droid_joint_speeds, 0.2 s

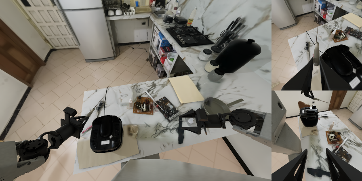R joints -56 -95 88 139 -47 -6 31, 289 -171 261, 10 82 -56, 99 -12 1, 54. L joints 11 117 -64 -147 79 -14 -22, 311 333 246, 73 -26 -63, -34 -94 -1, 18. Torso joints -39. Base. Head 0 56. Camera 161 62 734, 56 1 -83, 1 -100 0

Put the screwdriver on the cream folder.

[0.00, 0.00, 0.00, 0.00, 0.00, 0.00, 0.00, 0.38, 0.07, -0.53, 0.56, 0.14, 0.31, 0.80, -0.14, 1.00, 0.000, 0.000, 0.000, 0.00, 0.00, 0.00]
